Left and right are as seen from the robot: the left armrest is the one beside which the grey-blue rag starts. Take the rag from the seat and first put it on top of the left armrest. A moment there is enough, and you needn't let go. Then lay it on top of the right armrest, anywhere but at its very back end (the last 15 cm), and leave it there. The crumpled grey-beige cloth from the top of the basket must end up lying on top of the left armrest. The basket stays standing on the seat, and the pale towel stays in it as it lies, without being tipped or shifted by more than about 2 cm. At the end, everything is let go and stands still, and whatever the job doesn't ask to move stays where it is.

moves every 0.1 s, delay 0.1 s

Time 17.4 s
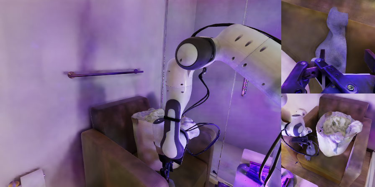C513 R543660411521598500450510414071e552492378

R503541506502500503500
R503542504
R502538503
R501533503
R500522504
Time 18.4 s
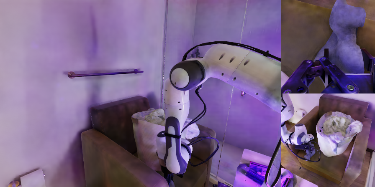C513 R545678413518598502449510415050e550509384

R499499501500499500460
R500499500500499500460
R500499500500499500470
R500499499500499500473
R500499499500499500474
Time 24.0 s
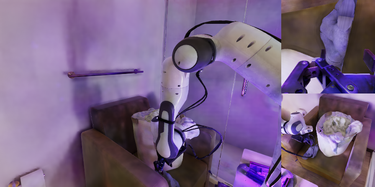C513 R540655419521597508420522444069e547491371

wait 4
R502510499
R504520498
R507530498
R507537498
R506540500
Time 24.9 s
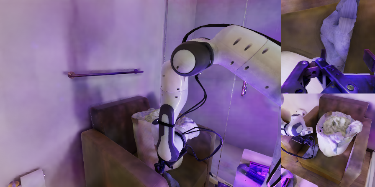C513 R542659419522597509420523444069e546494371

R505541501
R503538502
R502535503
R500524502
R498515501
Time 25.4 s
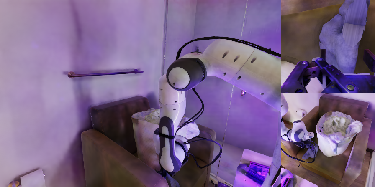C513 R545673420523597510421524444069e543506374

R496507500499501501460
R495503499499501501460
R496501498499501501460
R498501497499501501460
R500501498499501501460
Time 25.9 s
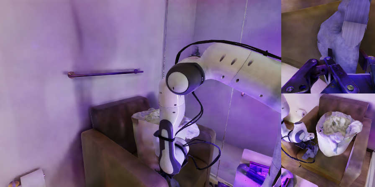C513 R544674420522597510421524444043e543509375

R501500499499500500463
R501500500499500500471
R501499500499500500475
R501499500500499500475
R501499500500499500475
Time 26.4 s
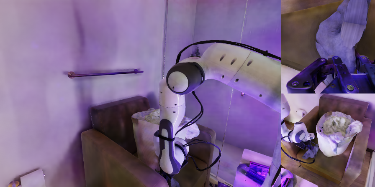C513 R544675420521597509420522445025e544509376

hold
hold
hold
hold
hold
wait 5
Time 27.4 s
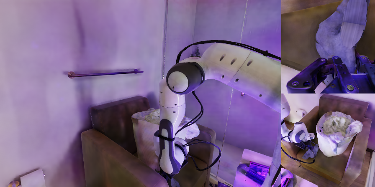C513 R544675420521597509420522444025e544509376

hold
hold
hold
hold
R499487499
R498475499
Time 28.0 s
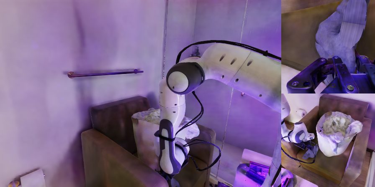C513 R544675420521597509420522444025e544508376

R496462498
R495452496
R493446494
R494444491
R493440489498498499490
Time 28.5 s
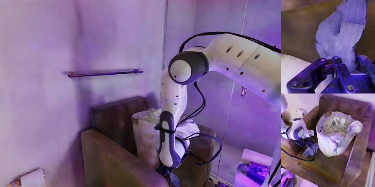C513 R542662421520598510420522444025e546497373

R491436488498497499490
R489431487499496500490
R488428487499495500490
R486426486499495500490
R486425485499494500490
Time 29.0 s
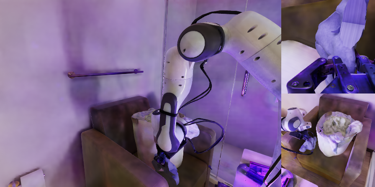C513 R537640419517598512423521440025e551478364

R485424485499494501490
R485425485499494501490
R486425485499494501490
R486425486499494502490
R486426486499494502490
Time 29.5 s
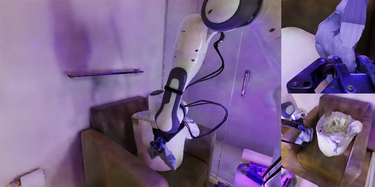C513 R530618417515598514427520435025e562462354

R485426486499495502490
R486428487500495502490
R485430488500495502490
R488441489500497502490
R491452490500498501490
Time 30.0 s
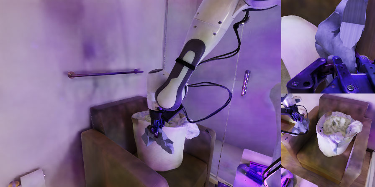C513 R523591413510598515433518428025e579449346

R496469493
R499483495
R500492497
R500495499
R499496500
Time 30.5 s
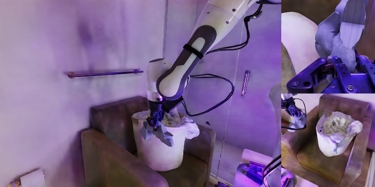C513 R523585412508599515434516427024e587446343

R499495500
R498495501
R497495501
R497496502
R498497502
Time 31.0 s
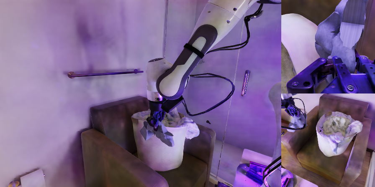C513 R523584411509598515433517428024e587446343

R499499502
hold
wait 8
R490503494
R479505487499500499490
R463509477499499498490
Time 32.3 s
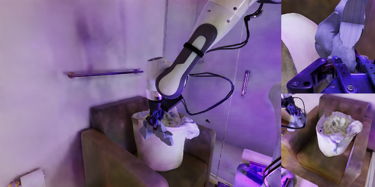C513 R522583411509598515433518428024e587446343

R449512470
R440518465498499498490
R437522463497500498490
R446532470497500497490
R455540477497501498490
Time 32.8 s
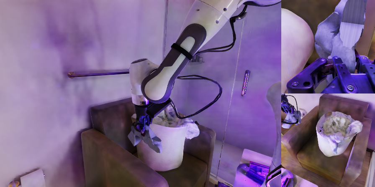C513 R504586400511598515436519426024e577449341

R470549486498502498490
R481554493
R490550495
R496545494498502502490
R500537490498502503490
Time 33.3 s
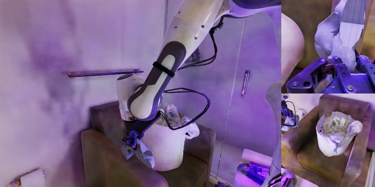C513 R497603395515598514437521425024e562457341

R503531487498502503490
R506527486498502503490
R509525485498502503490
R508522486498501503490
R507521486498501502490
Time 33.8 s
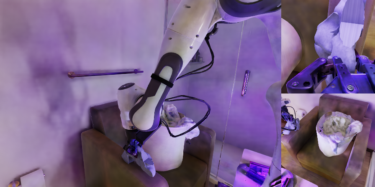C513 R498609393514598515436520426024e559460342

R505519487
R504517488
R503516488
R502516489
R502516489
R502516489
R502516489
R502515490
R501515490
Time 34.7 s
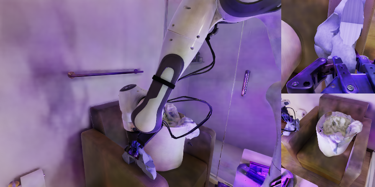C513 R500610392514598514436520426024e559460342

R501515490
R501515490
R501515490
R500515491
R500515491
R500515491
R500514491
R500514491
R499513492
R499513492
R499513492
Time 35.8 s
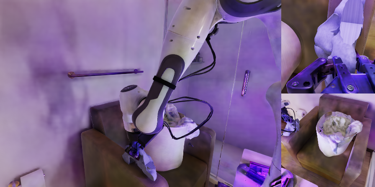C513 R500611391514598514436520426024e559460342

R499513492
R499513492
R498512492
R498512492
R498512493
R498512493
R498512493
R498512493
R498512493
R498512493
R498512493
R498511493
R498511493
R497511494
R497511494
R497511494
R497511494
R497511494
R497511494
R497510494
R497510494
R497510494
R497510494
R497510494
R497496495
R498483495
R499463496
R501445498
R511430506
R520423514
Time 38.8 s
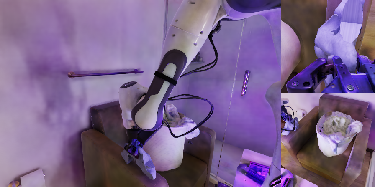C513 R499605391514598514435519426024e562457341

R534425525498500500490
R545430532497499499490
R551436536496498499490
R553439538496497499490
R553442539496497499490
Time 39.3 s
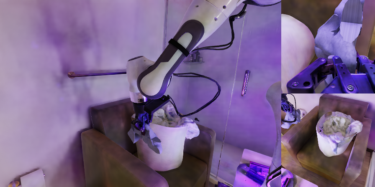C513 R508581402515598512433519428024e580448341

R553444538497497499490
R553449540497497499490
R554453543497497499490
R555460547497497499490
R555465551497497499490
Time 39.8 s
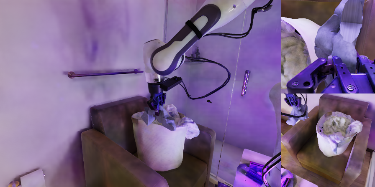C513 R529562419517598509434518427024e597443341

R555474554498497499490
R555480556498497498490
R556487556498497498490
R555491558498497498490
R555494560498497498490
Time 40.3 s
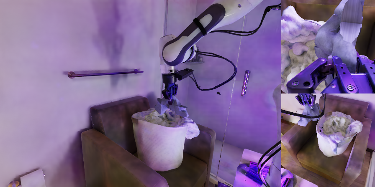C513 R550556439517598507434517427024e601443344

R553497561498497497490
R551498562497497498490
R549499562497497499490
R548500564497498499490
R549500565497498499490
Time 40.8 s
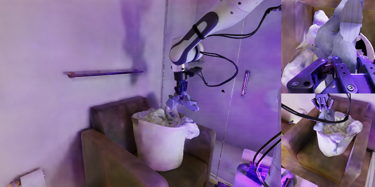C513 R572555459519598505435517426024e597446350

R549500565498498499490
R549500566497498499490
R550500565497498498490
R550499566497498498490
R550499567497498499490
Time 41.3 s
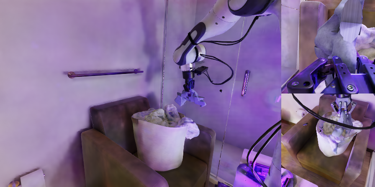C513 R590555477521598504434517427024e590451362

R549500567497497499490
R549504567497497500490
R548508567497497500490
R540524560497497500490
R532538554497497500490
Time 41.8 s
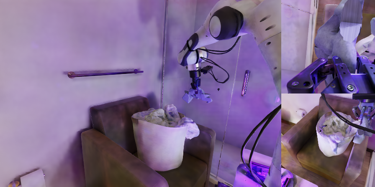C513 R610556498523597502435517426024e587463379

R517554539498497501490
R505563527498497501490
R496567518499497502490
R493566514501497502490
R492563512502498503490
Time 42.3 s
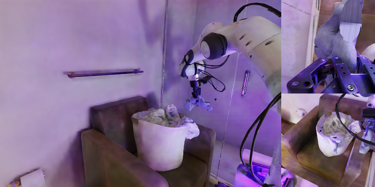C513 R616580507525597499436516425024e587479393

R494561510502499503490
R496550508502500503490
R498540508502500503490
R499522509503501503490
R499508510503501504490
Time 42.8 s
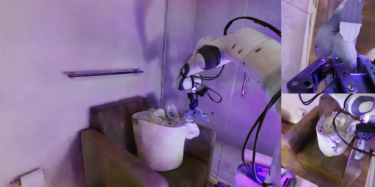C513 R614601506526597498438515423024e585487398

R499499510503501504490
R499496510503501504490
R500496509503501504490
R500497508502501504490
R500497506502501503490
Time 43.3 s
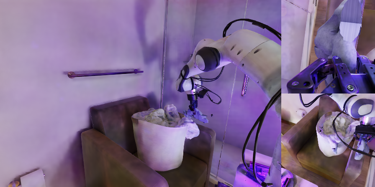C513 R614601508524597500437516424024e585489399

R500498504
R499498502
hold
R498499499
hold
